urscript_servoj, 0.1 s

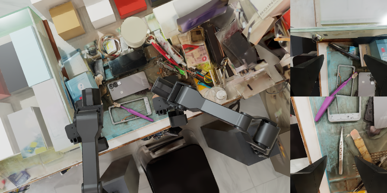R joints 41 112 84 -55 -6 -38, 280 -39 45, 1 15 -99, 98 -17 -1, 55. L joints -16 102 89 -83 -13 -105, 302 266 132, -3 25 -97, 100 -3 -4, 82. Camera 265 73 1220, 6 -3 -100, -37 -93 0
servoj([0.7232, 1.9607, 1.4615, -0.9626, -0.1069, -0.6643]) # right
rq_move(92) # right
servoj([-0.2786, 1.7773, 1.5532, -1.4500, -0.2345, -1.8270]) # left
rq_move(11) # left

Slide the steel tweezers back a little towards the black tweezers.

servoj([0.7231, 1.9330, 1.4757, -1.0050, -0.1070, -0.6649]) # right
rq_move(83) # right
servoj([-0.2742, 1.7677, 1.5424, -1.4442, -0.2381, -1.8252]) # left
rq_move(8) # left
